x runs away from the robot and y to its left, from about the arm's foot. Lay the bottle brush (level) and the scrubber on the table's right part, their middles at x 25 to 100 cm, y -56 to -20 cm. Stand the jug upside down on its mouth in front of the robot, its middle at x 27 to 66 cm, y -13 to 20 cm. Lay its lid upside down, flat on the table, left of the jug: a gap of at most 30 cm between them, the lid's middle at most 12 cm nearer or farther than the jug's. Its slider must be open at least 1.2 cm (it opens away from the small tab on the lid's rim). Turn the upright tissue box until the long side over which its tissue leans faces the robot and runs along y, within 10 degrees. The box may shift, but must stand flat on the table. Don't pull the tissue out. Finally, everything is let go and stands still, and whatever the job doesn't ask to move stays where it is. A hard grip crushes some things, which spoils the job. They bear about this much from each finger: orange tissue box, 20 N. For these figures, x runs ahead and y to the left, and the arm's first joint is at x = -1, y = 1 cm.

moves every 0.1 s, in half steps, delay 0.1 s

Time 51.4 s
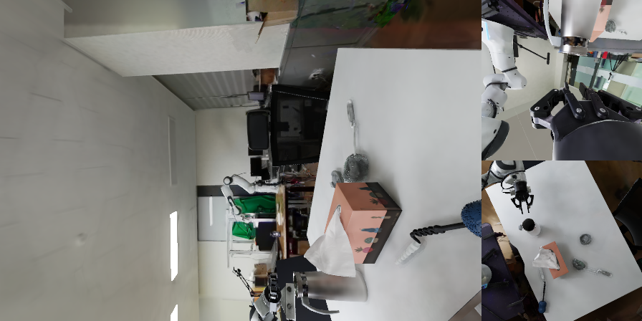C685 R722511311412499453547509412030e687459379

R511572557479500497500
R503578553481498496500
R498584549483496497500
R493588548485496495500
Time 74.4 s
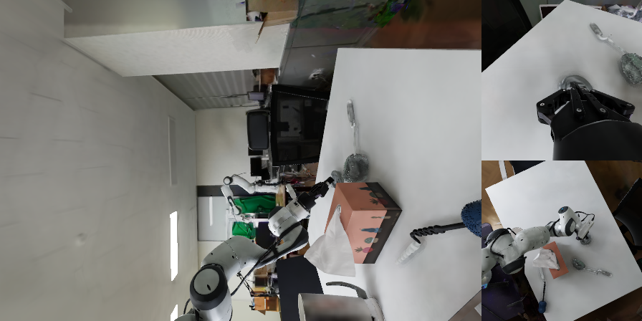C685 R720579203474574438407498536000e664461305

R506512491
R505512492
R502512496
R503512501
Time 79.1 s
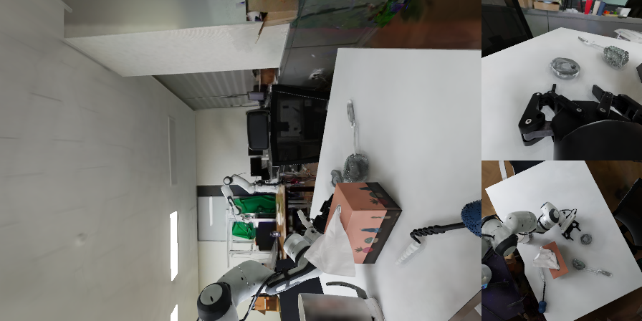C685 R720585222467549419407496536084e678465322

R505470492486498497500
R505470492486498497500
R505470492486498497500
R504474495487498499500
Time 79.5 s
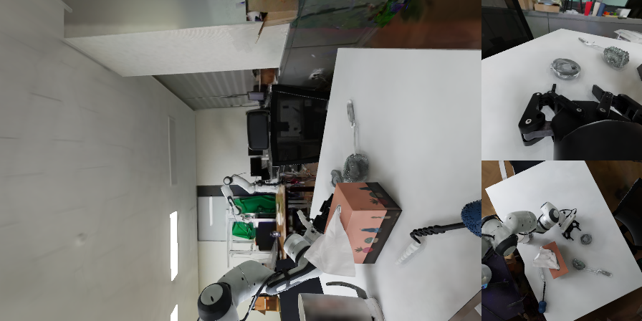C685 R720585221467547418407497536084e678465322

R503478498492500498500
R501484502
R498490501
R497492499
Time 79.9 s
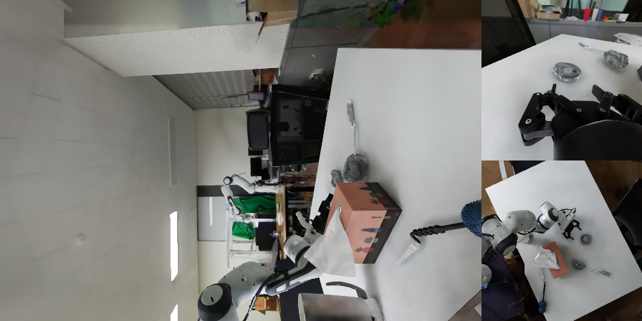C685 R721582221468544416406500535084e679465323

R496496501
R494498502
R495500503
R493502504
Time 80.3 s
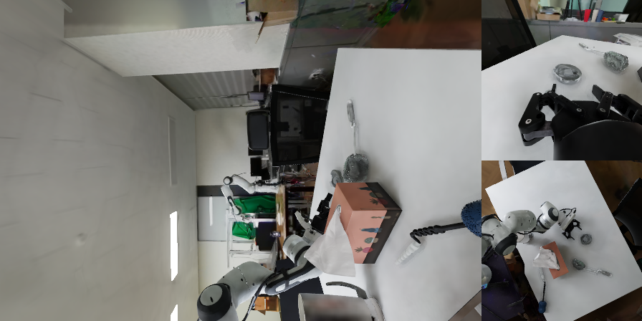C685 R721581220468543416406500535084e679464323

R493502504
R495502503
hold
hold
hold
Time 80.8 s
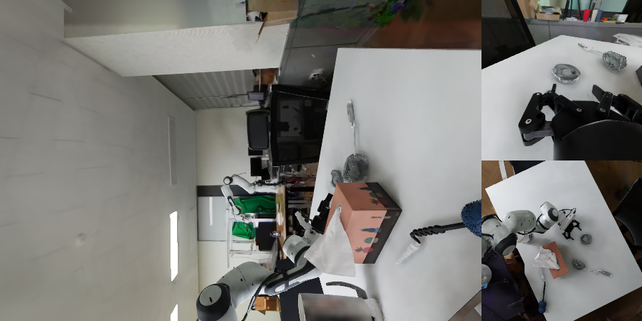C685 R720581220468543416407499536084e679464323

hold
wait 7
R501506483
R500512467
R500516452
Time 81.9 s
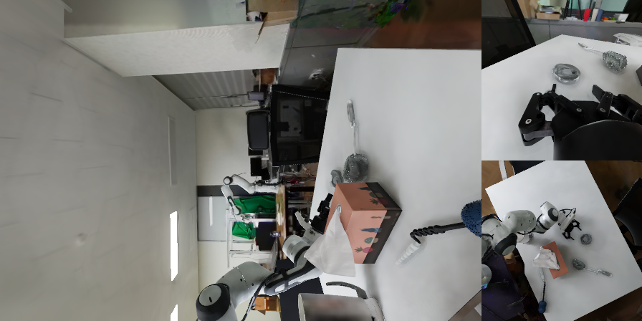C685 R720582220468544416407500536084e678464322

R502518441
R508518447
R509520448
R510518453499494503500
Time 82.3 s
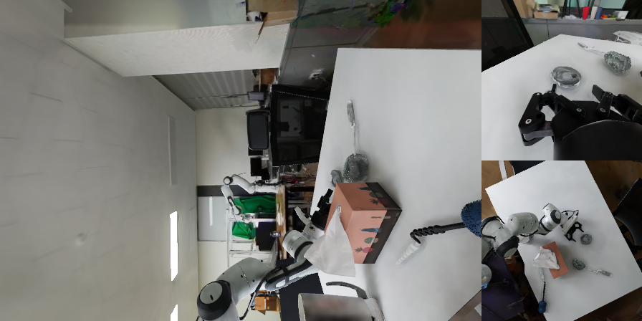C685 R718582215467545417407501537084e677465320

R510516457499494506500
R511514462499494506500
R510512465499496506500
R511510466499496506500
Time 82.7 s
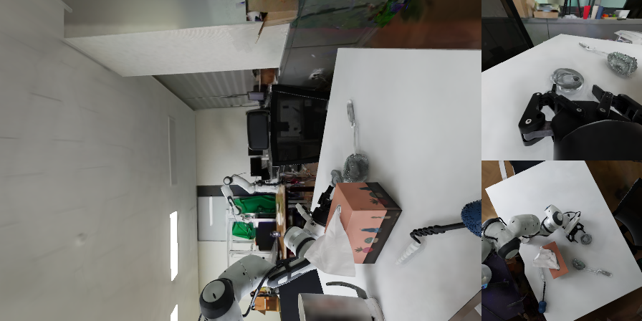C685 R717583212468545417407502537084e676467318

R510510465499496506500
R508510464501496504500
R508510464501496504500
R509512470501494504500
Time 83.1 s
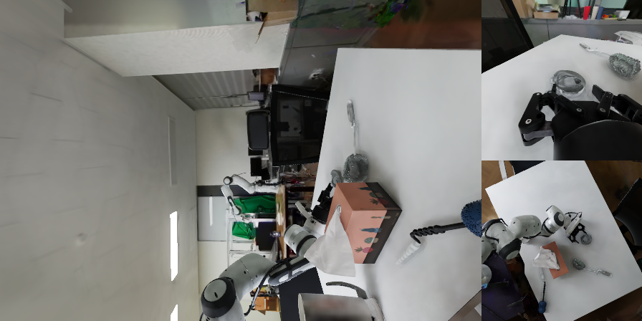C685 R717583209467545417407502537084e675469317

R511510476501494504500
R511512481499496506500
R512510482499496506500
R512510482499496506500
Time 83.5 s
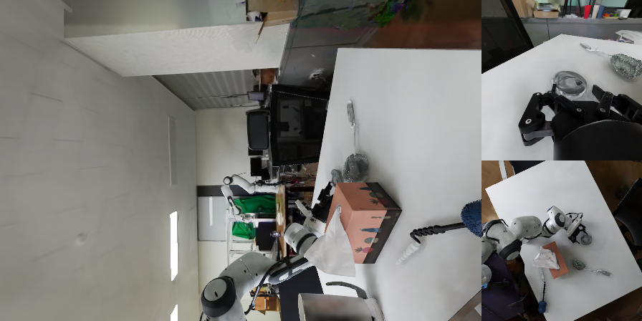C685 R717583208468545417407502537084e675469316

R512510482499496506500
R512506485
R511502488
R511496491
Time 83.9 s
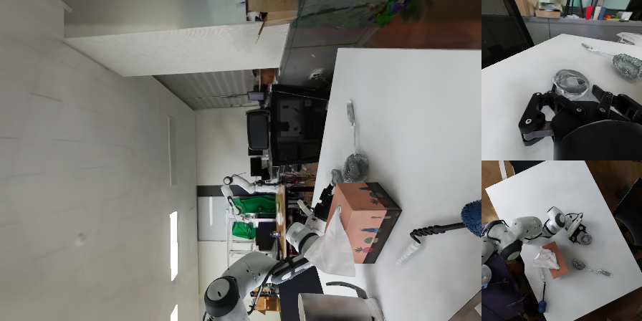C685 R717585207468544416406499535084e675472316

R508492495
R503492498
R498494501
R495498503
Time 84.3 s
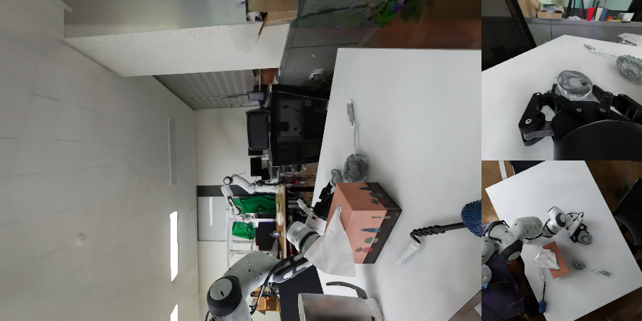C685 R719585205469544415406500534084e675473316

R494498506
R494500506
R496500505
R496500505
R496500505
R499500506
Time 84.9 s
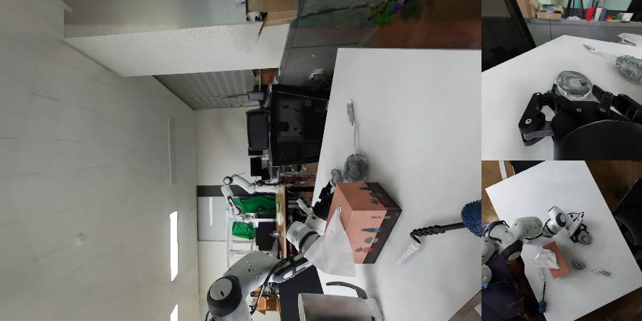C685 R718584205469544416406500535084e675473316

R499498506
R499498506
R499498506500500500460
R499498503500500500460
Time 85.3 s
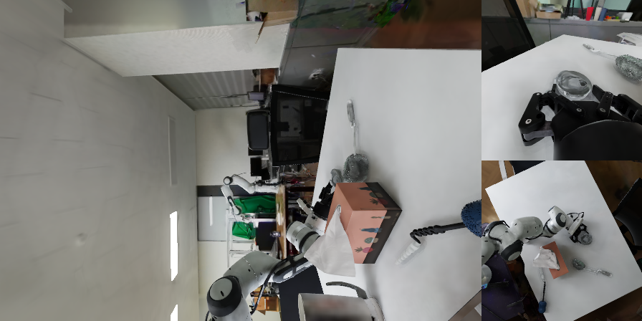C685 R718585205468544416406500535084e675473316

R498498504500500500460
R498498504500500500460
R499498503500500500460
R499498503500500500460
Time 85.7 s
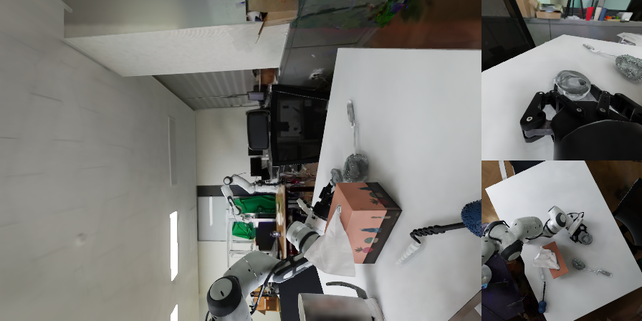C685 R718585205468544416406500535077e675473316

R499498503
hold
hold
hold
R492466510
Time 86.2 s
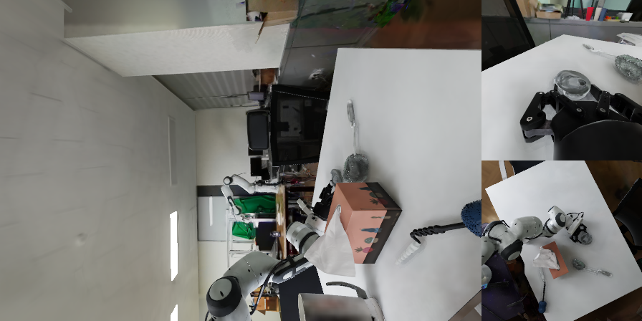C685 R718585206468544416406500535077e675472316

R484434520
R478402529
R475382535
R480408528
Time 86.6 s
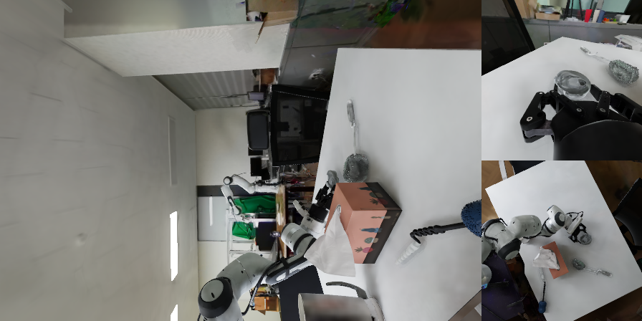C685 R717577208467544417407498536077e675465318

R483444518
R488478508
R493500497498496497490
R499508491495496496490
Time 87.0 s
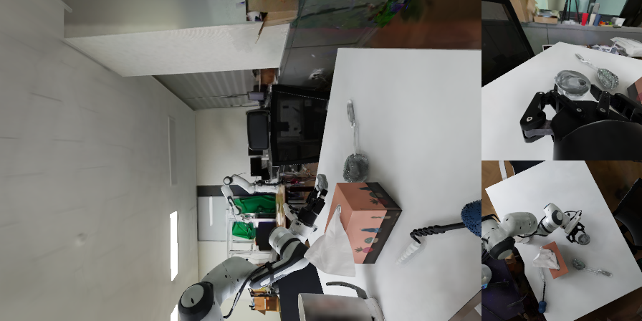C685 R714567212466545418407498537077e675452321

R507504488495494496490
R511500488496494498490
R513500491
R510500493
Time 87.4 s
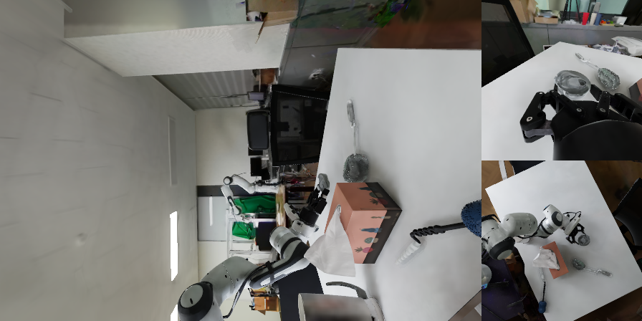C685 R713568212468545417407499536077e675452321

R508500495
R507500496
R506502494
R504502495
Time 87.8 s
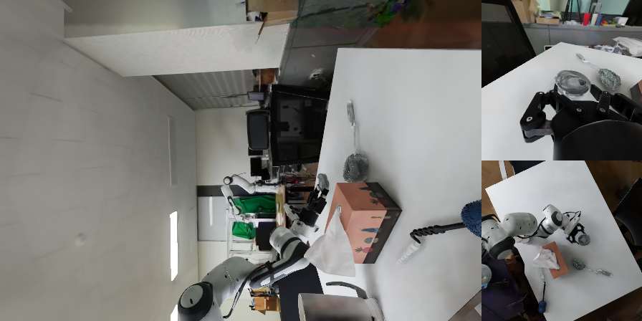C685 R714568212468544416406499535077e675452321

R504502495
R504502495
hold
hold
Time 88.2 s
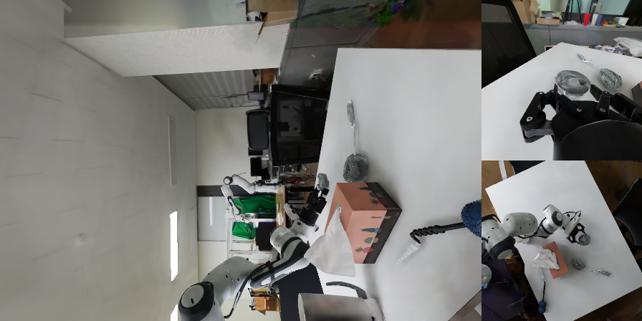C685 R715568211469544416406500535077e675453321

hold
hold
hold
R516496521496508486490
R536494541491514472490
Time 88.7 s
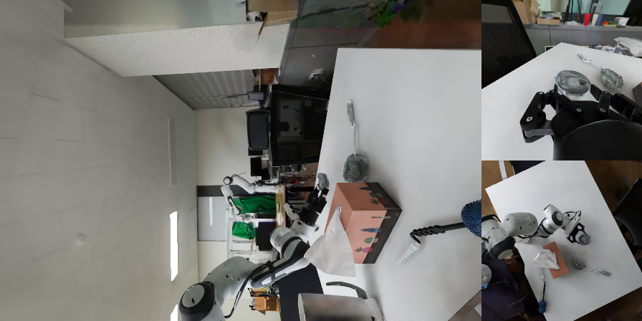C685 R715568211469544416406501535077e676453321

R554492560488520460490
R564492575488522456490
R561488582488526453490
R556486583488528453490
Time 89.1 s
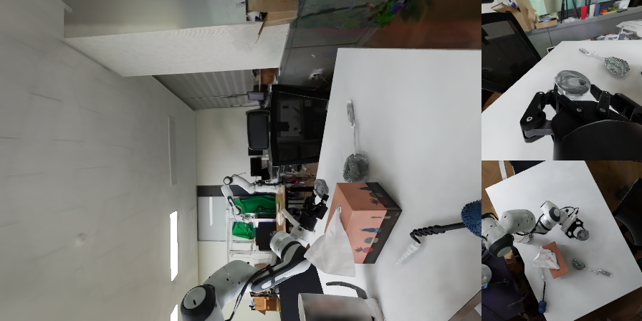C685 R724568217473544415411521539077e677453324

R552484579490530452490
R549484578491530453490
R546484577491530453490
R544484579491530453490
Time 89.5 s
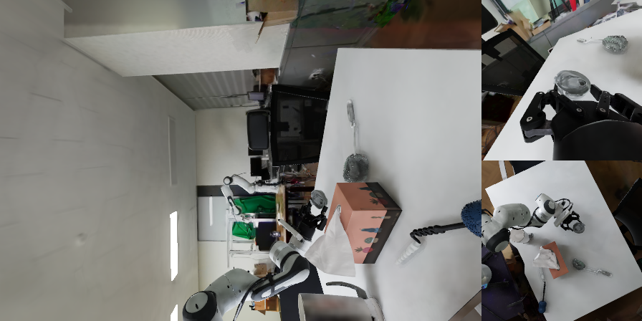C685 R734567228476545414423546545077e680453329

R540484579493532452490
R538486580493532452490
R532486582493532452490
R529486581493530452490
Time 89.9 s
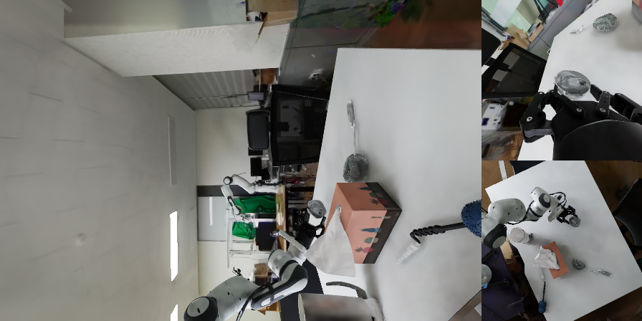C685 R743566238478546414443566550077e682453334

R523488583493530452490
R517488584494532454490
R510488584494532454490
R504488586494532454490
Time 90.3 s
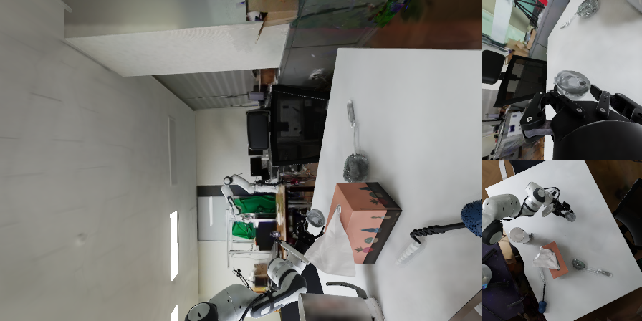C685 R750566248481547414468580550077e684453340

R498488588495532453490
R492488589496532454490
R483488590496532454490
R477488592496532454490
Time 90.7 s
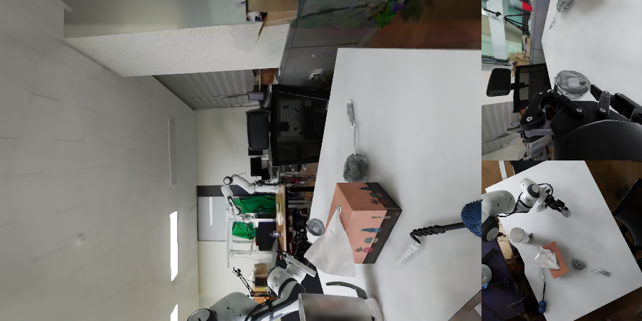C685 R755566258483547413496588548077e685452345

R472488592498532456490
R468488593499532455490
R463488593499532455490
R460488593499534455490
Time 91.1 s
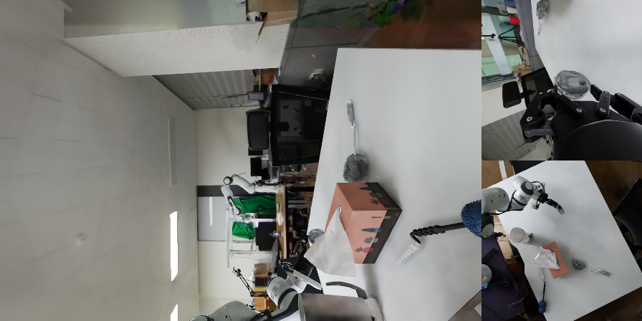C685 R757566269486548414524586544077e686450351

R454488594498534456490
R450488592498532456490
R446490593498532456490
R440490592498532456490
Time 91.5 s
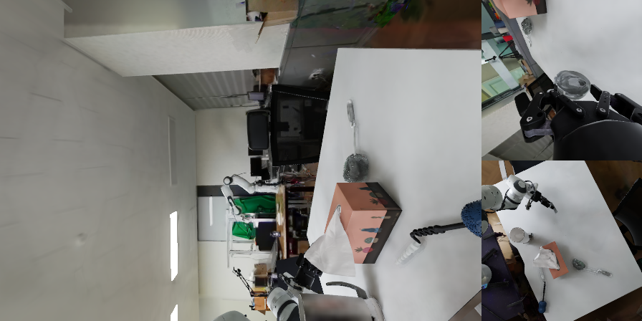C685 R756567281488549414551578537077e685447356

R435490590499534455490
R430490591499534455490e477442539
R426490591499534455490
R422490592499532455490
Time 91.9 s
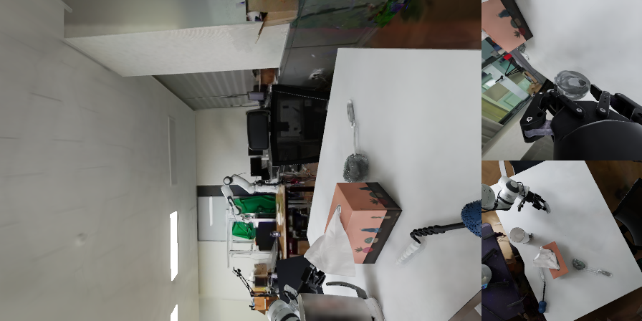C685 R753568293489550414573562527077e684443363

R417490593500532457490
R415490594500532457490
R414492595500532457490
R414492595499532455490
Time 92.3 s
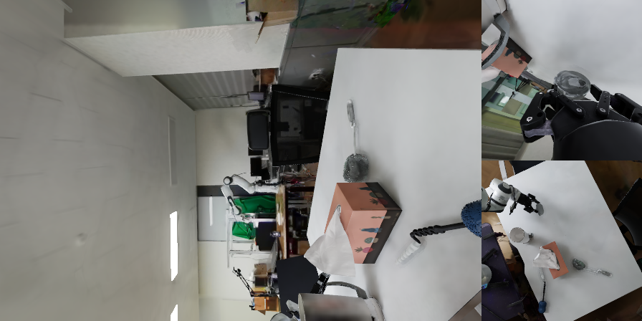C685 R746570305491551415590542516077e683439368

R414492595499532455490
R414492595500532457490
R415494589500530460490
R417494585501530461490
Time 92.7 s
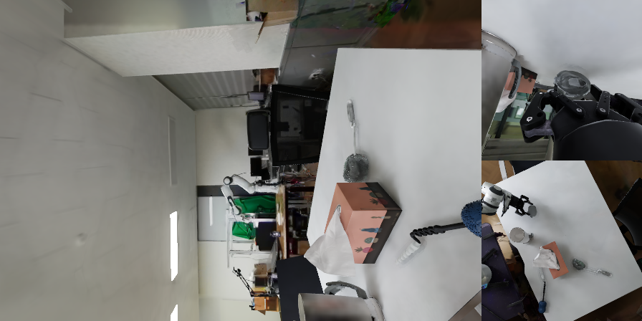C685 R740572317494552415598518504077e681436375

R426500565500524471490
R435506550501520480490
R447512532502516489490
R458518523502514496490e494504530
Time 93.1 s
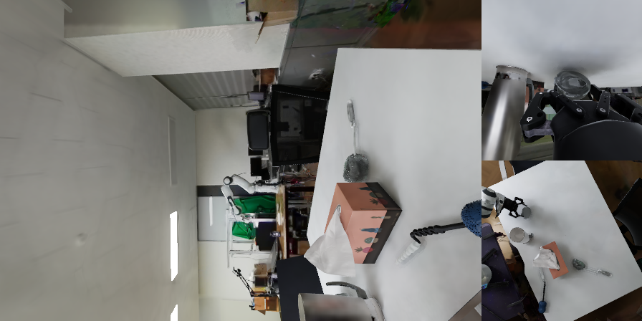C685 R734574326496552415600501496077e679435380

R464522526503512501490e495512537
R469526532504508502490
R472532537502506503490
R474536536504506502490
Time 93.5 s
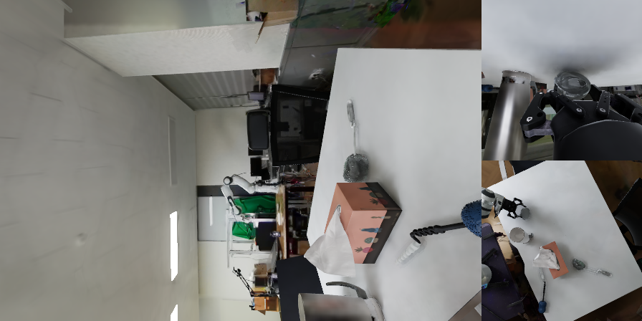C685 R733575328495551414600499494077e679436384

R476538533504508502490
R478532524504508502490e498524537
R478532521504508502490e497526540
R480534520505508504490
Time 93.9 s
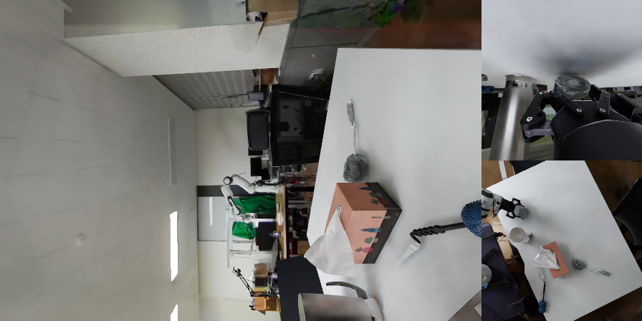C685 R732577332495551414600498494077e679438387

R480536520505506504490
R480536520506506506490
R481530515506506506514e499522527
R482524512506506506508e498516525
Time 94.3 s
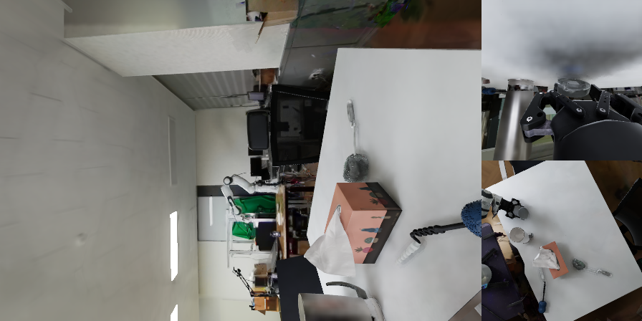C685 R732580333495551414600498493077e678441390

R482518509503504505508
R482512509504504507500
R482508509503504508500
R484504508503506505500
